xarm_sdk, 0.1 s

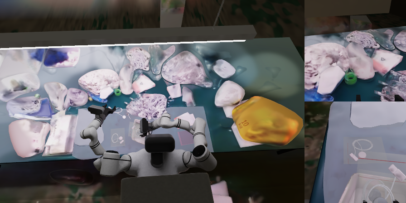R 267 96 100, 6 52 -85, 100 1 7, 49. L 431 318 220, 79 -24 -56, -28 -96 1, 64. Camera -142 33 1376, 46 -2 -89, -5 -100 0
right.set_servo_cartesian([267.2, 95.9, 100.3, 175.1, -31.1, 93.2])
right.set_gripper_position(654)
left.set_servo_cartesian([431.0, 317.7, 220.4, 179.2, -56.0, -15.5])
left.set_gripper_position(850)

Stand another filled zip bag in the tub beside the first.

right.set_servo_cartesian([267.4, 87.0, 71.9, 175.5, -31.7, 92.5])
right.set_gripper_position(623)
